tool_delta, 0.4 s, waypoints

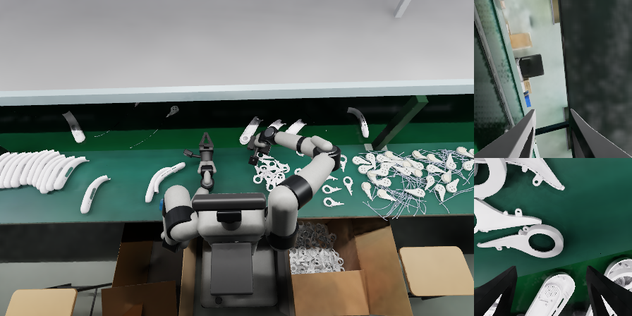R 92 1141 640, 6 98 18, -94 0 34, 62. L -175 1053 676, -5 -22 97, 13 -97 -21, 29. Camera 1194, -2 89 46, 100 2 0

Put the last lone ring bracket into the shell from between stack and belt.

R504501505500500499501 L501499499501500500501
